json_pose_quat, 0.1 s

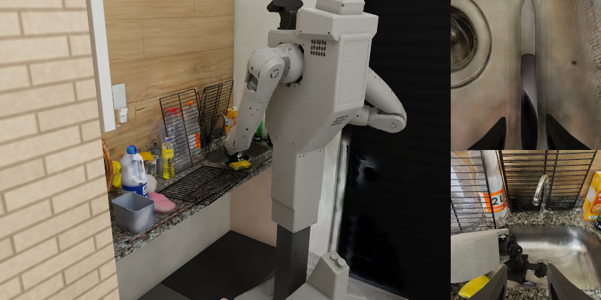R 387 -164 300, 90 31 -32, 33 -94 0, 34. L 564 -84 -116, 4 -24 -97, -100 -6 -2, 33. Base. Camera -1162 1259 850, 76 -55 -34, -59 -81 0
{"right": {"position": [0.387, -0.164, 0.300], "rotation": [0.098, -0.801, -0.134, -0.576], "gripper": 0.034}, "left": {"position": [0.564, -0.084, -0.116], "rotation": [0.074, 0.721, -0.683, 0.096], "gripper": 0.033}, "base": [0.000, 0.000, 0.000]}

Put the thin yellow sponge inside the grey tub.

{"right": {"rotation": [0.099, -0.800, -0.133, -0.576], "gripper": 0.035}, "left": {"position": [0.565, -0.082, -0.079], "rotation": [0.089, 0.716, -0.684, 0.106], "gripper": 0.035}, "base": [0.000, 0.000, 0.001]}
